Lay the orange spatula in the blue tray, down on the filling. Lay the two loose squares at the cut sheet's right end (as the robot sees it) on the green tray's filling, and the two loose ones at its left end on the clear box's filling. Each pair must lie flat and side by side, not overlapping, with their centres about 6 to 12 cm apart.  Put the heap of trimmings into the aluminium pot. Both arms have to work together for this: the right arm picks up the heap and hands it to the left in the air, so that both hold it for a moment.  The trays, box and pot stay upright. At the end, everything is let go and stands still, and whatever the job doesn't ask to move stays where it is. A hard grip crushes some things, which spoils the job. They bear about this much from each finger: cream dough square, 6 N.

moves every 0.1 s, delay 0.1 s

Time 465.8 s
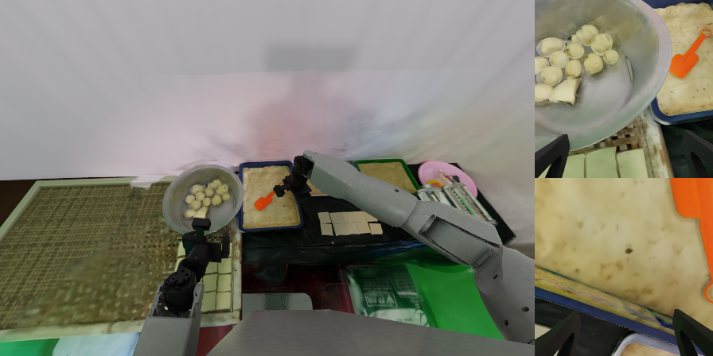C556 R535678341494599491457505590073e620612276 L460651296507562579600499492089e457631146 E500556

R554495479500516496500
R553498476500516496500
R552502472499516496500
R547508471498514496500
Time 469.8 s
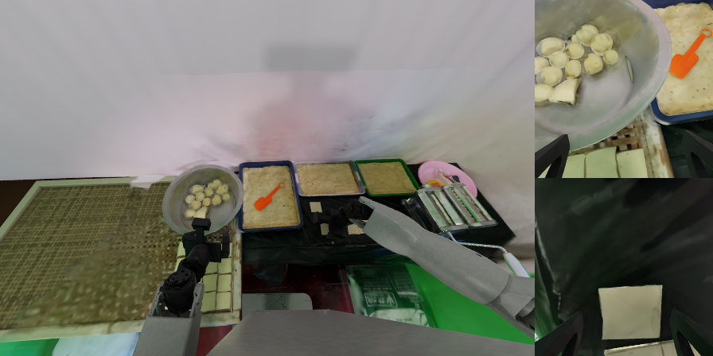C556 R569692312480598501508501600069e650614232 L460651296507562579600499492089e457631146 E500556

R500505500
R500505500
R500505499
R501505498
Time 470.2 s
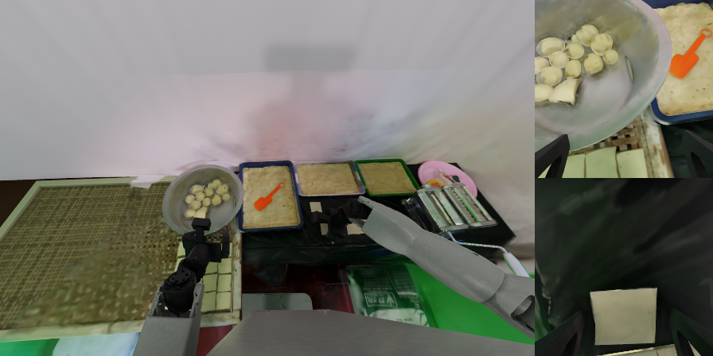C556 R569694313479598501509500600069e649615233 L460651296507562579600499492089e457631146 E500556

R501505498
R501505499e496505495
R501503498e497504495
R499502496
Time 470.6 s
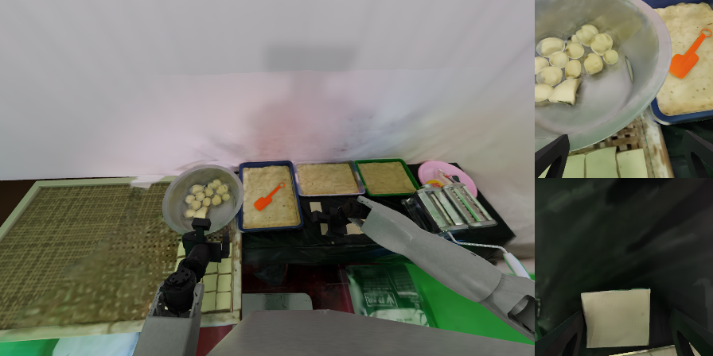C556 R569695315480598503509499600069e648616233 L460651296507562579600499492089e457631146 E500556

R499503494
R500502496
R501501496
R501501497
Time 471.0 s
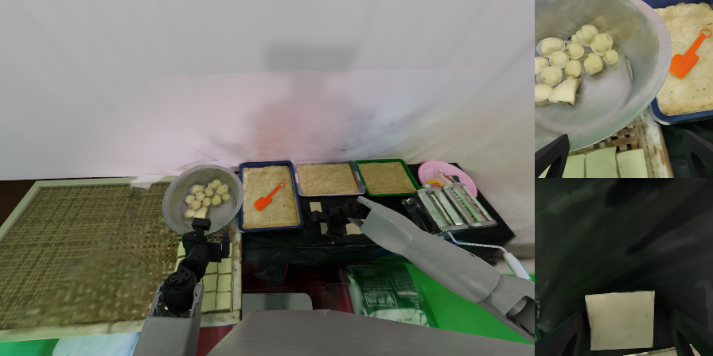C556 R569695315479598503509499600069e647616232 L460651296507562579600499492089e457631146 E500556

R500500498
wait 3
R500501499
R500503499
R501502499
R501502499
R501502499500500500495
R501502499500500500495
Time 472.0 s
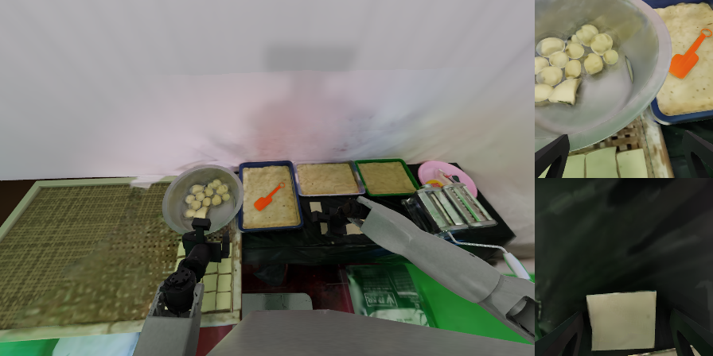C556 R569695314479598502509500600067e647616232 L460651296507562579600499492089e457631146 E500556

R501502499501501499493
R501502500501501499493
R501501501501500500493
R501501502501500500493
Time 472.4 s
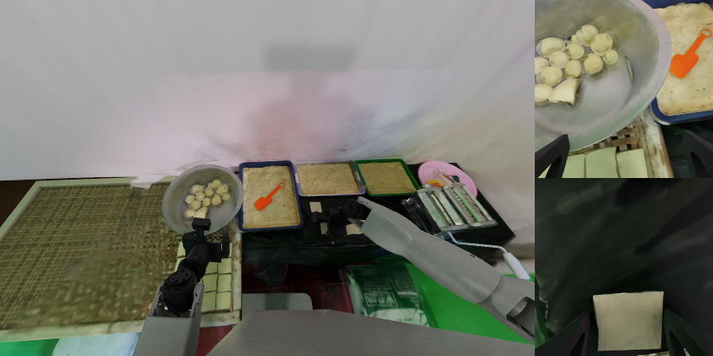C556 R568695313479598501509501600057e647616232 L460651296507562579600499492089e457631146 E500556

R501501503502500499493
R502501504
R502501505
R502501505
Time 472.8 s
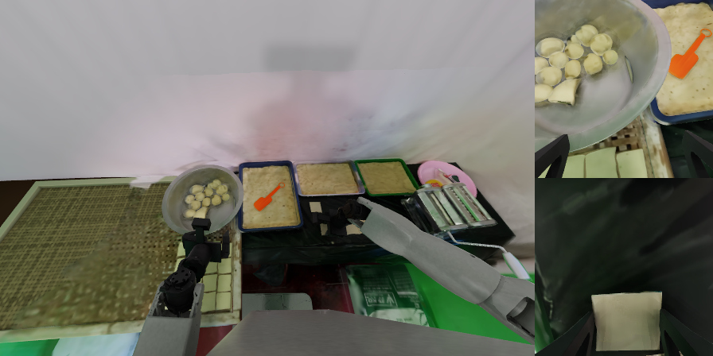C556 R568695313478598500509502600051e648616232 L460651296507562579600499492089e457631146 E500556

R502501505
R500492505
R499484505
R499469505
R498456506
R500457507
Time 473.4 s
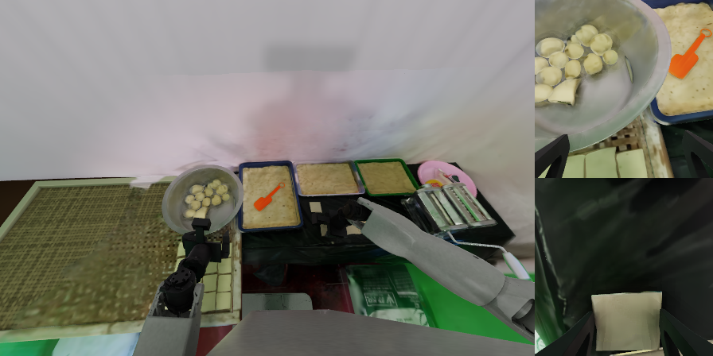C556 R567691311480598500509502600051e649615232 L460651296507562579600499492089e457631146 E500556

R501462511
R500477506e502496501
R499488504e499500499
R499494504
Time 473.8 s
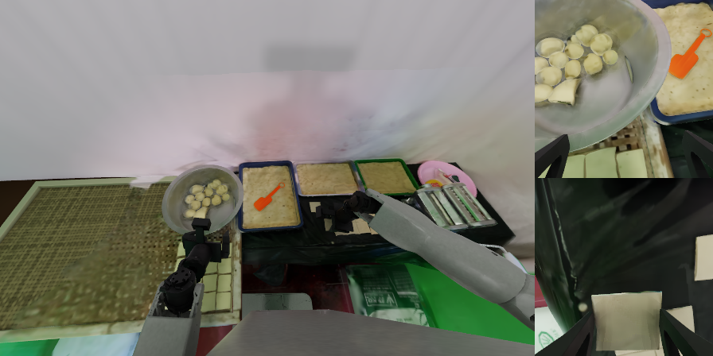C556 R569680313480598502509500600051e652611233 L460651296507562579600499492089e457631146 E500556

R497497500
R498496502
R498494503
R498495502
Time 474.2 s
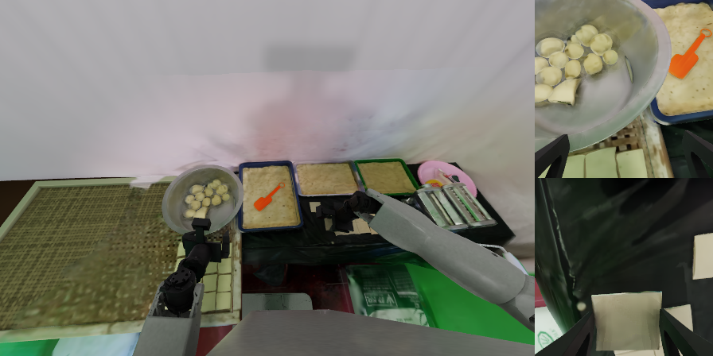C556 R569680313480598502509500600051e652612232 L460651296507562579600499492089e457631146 E500556

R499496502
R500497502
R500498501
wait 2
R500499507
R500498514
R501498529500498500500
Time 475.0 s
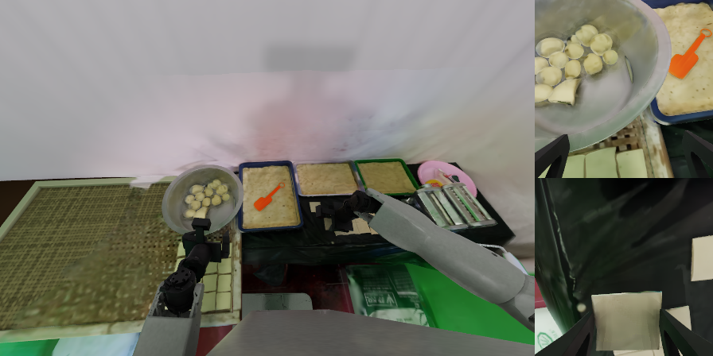C556 R568680314480598501509500600051e651612234 L460651296507562579600499492089e457631146 E500556

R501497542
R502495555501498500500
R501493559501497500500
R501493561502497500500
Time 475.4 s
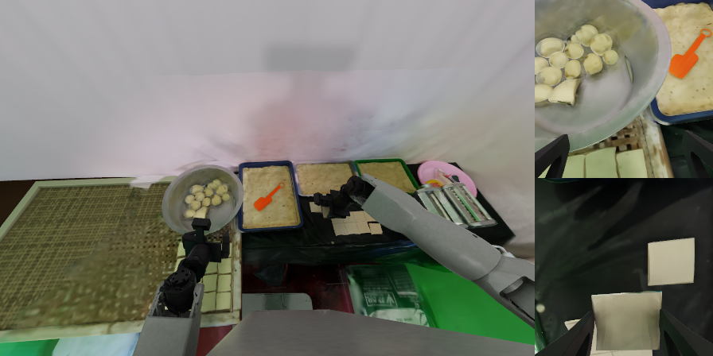C556 R568680329479598500505502600051e645614244 L460651296507562579600499492089e457631146 E500556

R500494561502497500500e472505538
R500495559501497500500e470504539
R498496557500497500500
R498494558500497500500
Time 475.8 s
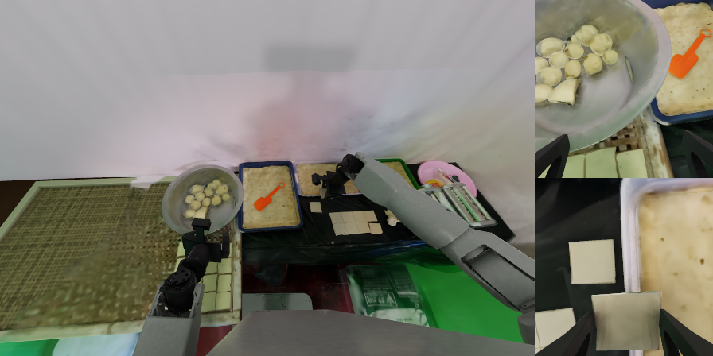C556 R569679352479598499500501600051e634616259 L460651296507562579600499492089e457631146 E500556

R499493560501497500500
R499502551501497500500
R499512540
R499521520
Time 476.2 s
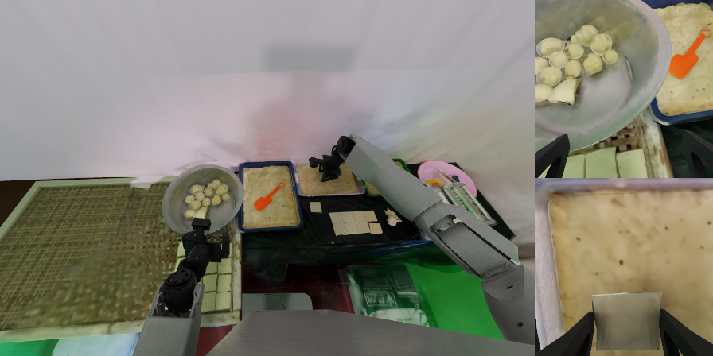C556 R569679373479598499496500600051e622614273 L460651296507562579600499492089e457631146 E500556

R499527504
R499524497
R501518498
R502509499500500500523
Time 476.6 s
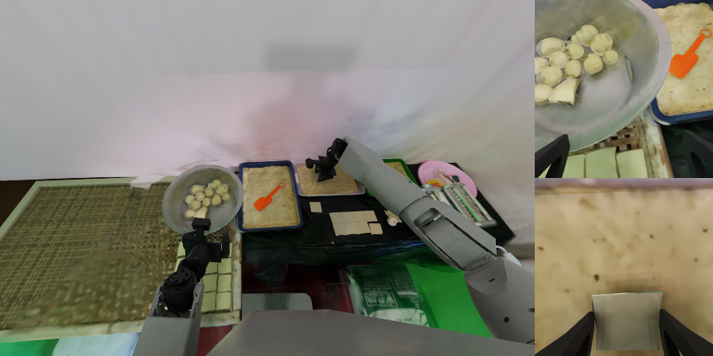C556 R567687376479598499495500600051e616616276 L460651296507562579600499492089e457631146 E500556

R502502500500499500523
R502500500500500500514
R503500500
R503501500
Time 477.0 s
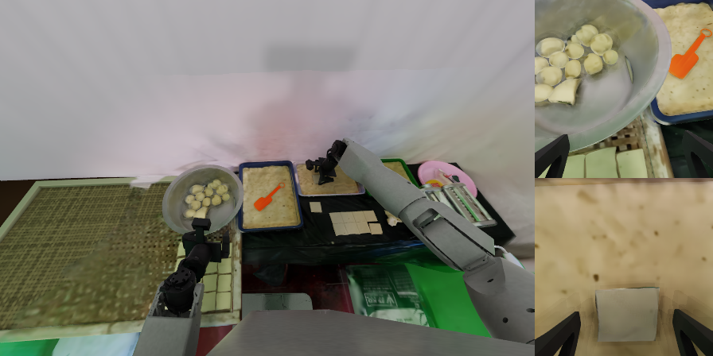C556 R568689376479598499495500600073e616616276 L460651296507562579600499492089e457631146 E500556

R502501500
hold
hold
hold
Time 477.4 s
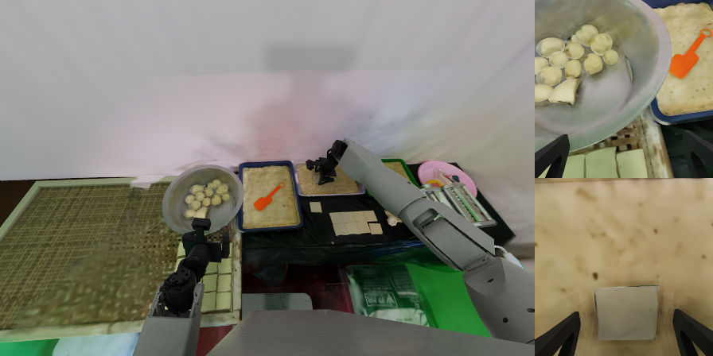C556 R568689376479598499495500600073e616616276 L460651296507562579600499492089e457631146 E500556

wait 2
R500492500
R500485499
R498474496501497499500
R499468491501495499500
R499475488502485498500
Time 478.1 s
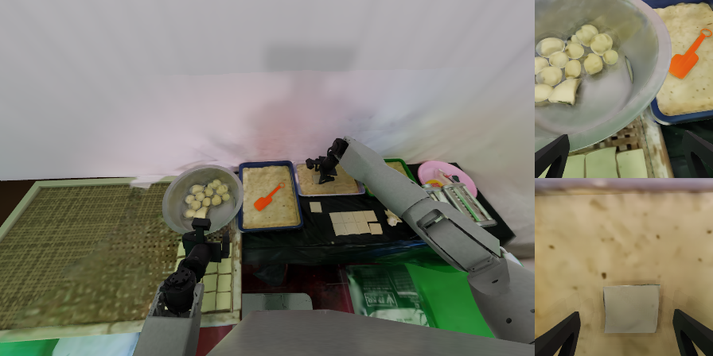C556 R567684374479598499493500600073e618615275 L460651296507562579600499492089e457631146 E500556

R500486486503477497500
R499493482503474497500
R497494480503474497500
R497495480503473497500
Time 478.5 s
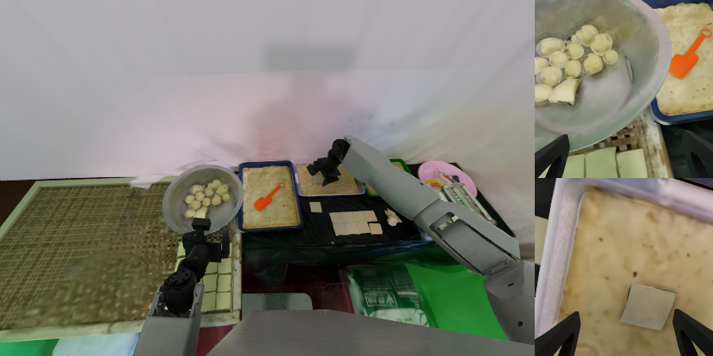C556 R566680367483598496462497593073e624612273 L460651296507562579600499492089e457631146 E500556

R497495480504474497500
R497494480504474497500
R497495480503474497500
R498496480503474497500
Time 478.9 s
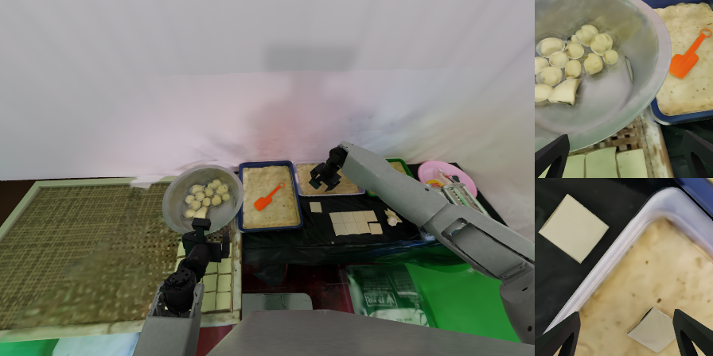C556 R565680358489599495430495571073e630611271 L460651296507562579600499492089e457631146 E500556

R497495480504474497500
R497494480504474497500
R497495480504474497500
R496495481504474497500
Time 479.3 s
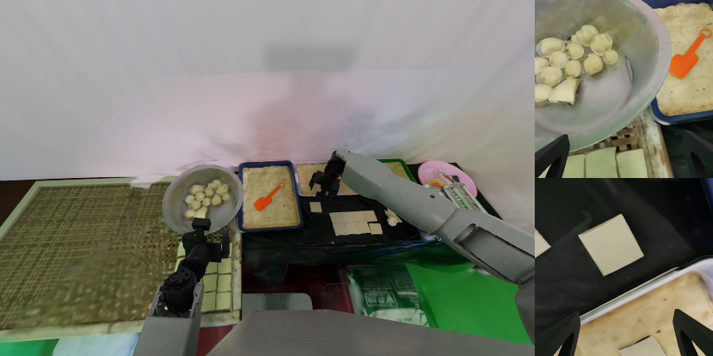C556 R563680349495600497408496540073e634608268 L460651296507562579600499492089e457631146 E500556

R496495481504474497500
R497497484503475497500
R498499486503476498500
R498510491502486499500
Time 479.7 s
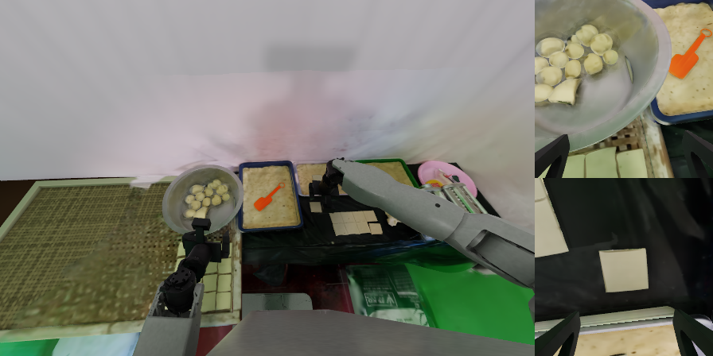C556 R562680341499600500400499503073e638606266 L460651296507562579600499492089e457631146 E500556

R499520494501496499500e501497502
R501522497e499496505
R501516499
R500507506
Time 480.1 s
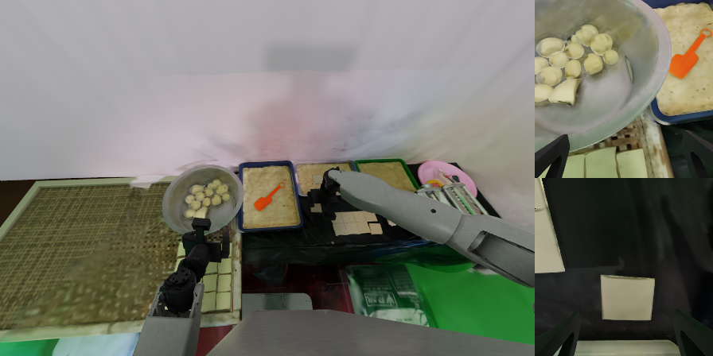C556 R562688337500600501400500495073e639606266 L460651296507562579600499492089e457631146 E500556

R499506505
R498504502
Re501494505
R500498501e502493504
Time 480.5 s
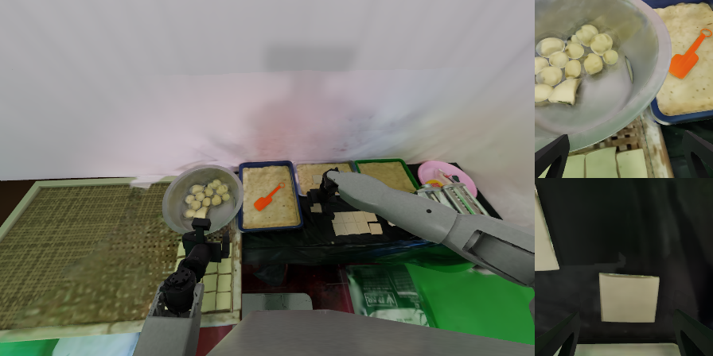C556 R562691339500600502400500495073e638606266 L460651296507562579600499492089e457631146 E500556

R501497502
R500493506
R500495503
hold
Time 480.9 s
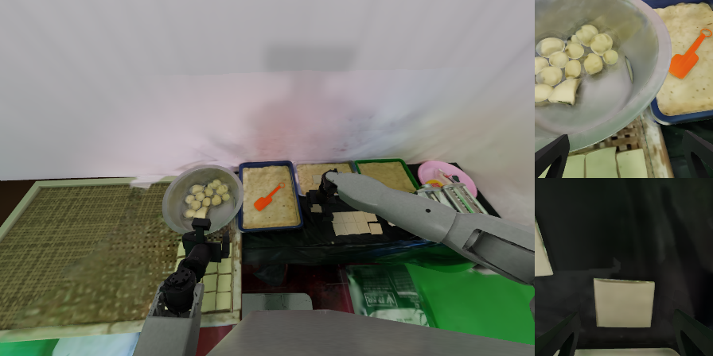C556 R561691339500600502400500495073e638606267 L460651296507562579600499492089e457631146 E500556

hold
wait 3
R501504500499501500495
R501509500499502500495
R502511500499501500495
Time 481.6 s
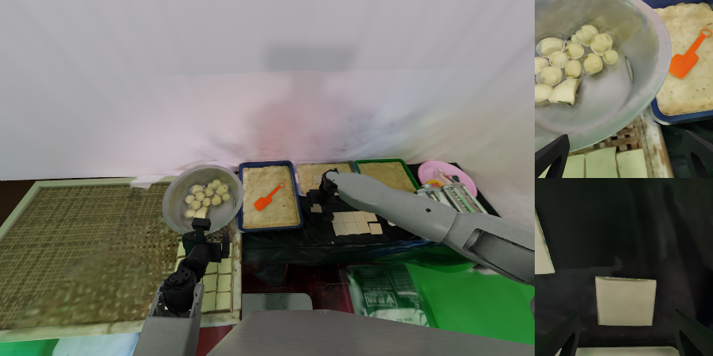C556 R562691339500600502400500496070e638606267 L460651296507562579600499492089e457631146 E500556

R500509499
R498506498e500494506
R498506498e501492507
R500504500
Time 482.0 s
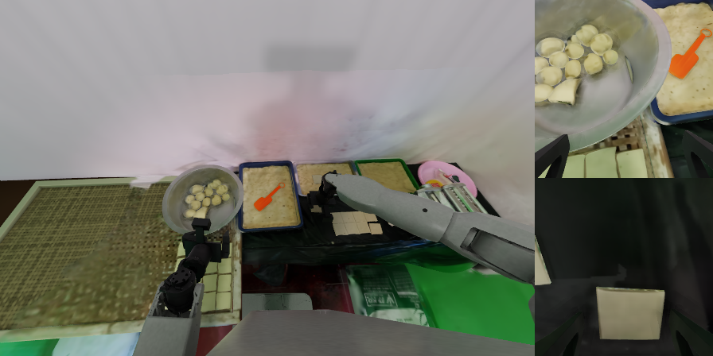C556 R562695338500600501400500496067e637605268 L460651296507562579600499492089e457631146 E500556

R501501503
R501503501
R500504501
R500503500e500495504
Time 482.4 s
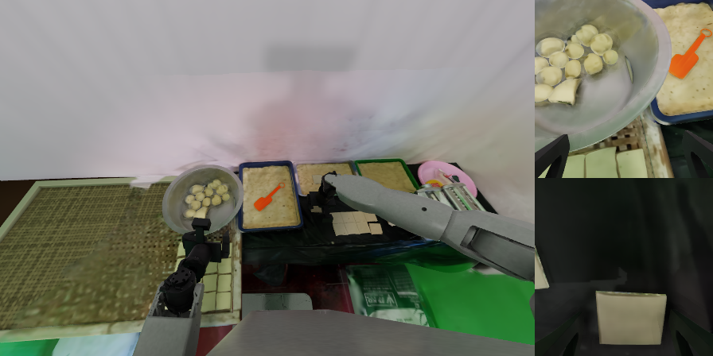C556 R563696339500600500400500496067e637604269 L460651296507562579600499492089e457631146 E500556

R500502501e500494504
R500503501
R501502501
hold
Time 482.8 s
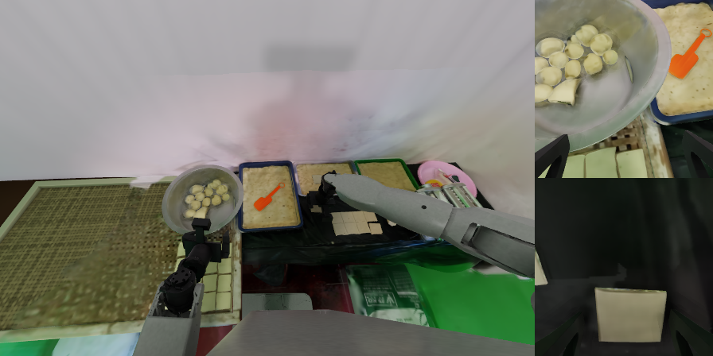C556 R562696339500600501400500496067e637603270 L460651296507562579600499492089e457631146 E500556

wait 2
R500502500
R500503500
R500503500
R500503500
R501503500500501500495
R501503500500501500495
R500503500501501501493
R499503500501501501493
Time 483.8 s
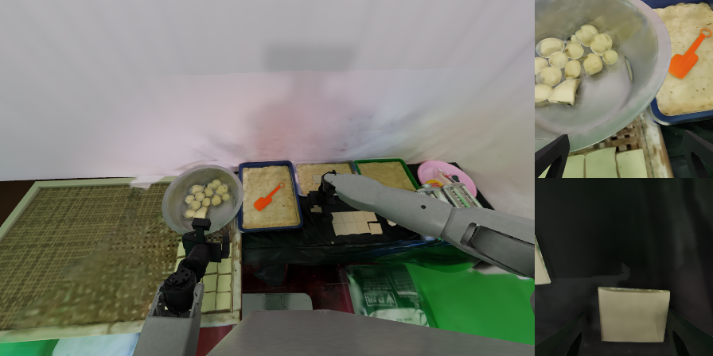C556 R563696340501600501400501496062e637603270 L460651296507562579600499492089e457631146 E500556

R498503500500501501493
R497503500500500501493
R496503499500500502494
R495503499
